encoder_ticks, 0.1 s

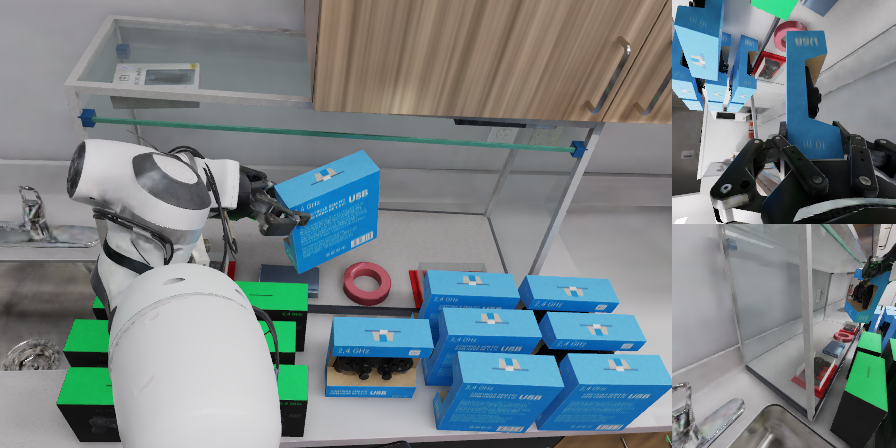R joints -137 38 135 -139 -90 108 103, 492 -253 332, 35 -78 -52, 92 40 2, 56. Camera -122 -204 923, 69 -14 -71, -10 -99 10
494,2481,3584,468,1021,3273,3219,56

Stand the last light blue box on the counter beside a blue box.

489,2468,3592,483,1048,3194,3249,16
